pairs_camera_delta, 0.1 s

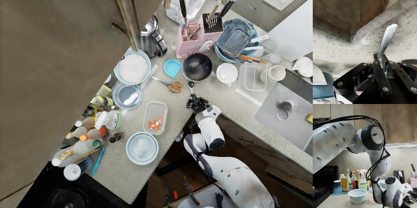R 233 -48 851, -11 -67 74, -99 15 -1, 9. Camera 861, 0 -6 -100

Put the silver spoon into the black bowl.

position x=+1 y=+18 z=-14 grip=-9
